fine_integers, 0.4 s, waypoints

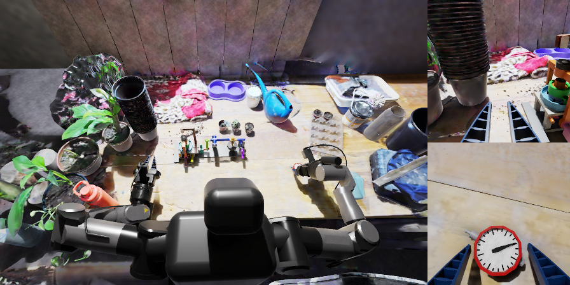R 400 -464 28, 48 13 -87, 29 -96 1, 69. L 409 310 171, 99 -9 -6, -9 -100 -4, 19. Camera -89 27 1154, 51 -2 -86, -3 -100 1
40038,-46415,2757,-29429,-4376,-7936,6894,40881,30997,17081,22596,-1396,21305,1855

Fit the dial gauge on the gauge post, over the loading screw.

40409,-46312,2503,-29433,-4406,-8081,1566,40896,31001,17107,22600,-1397,21301,1776
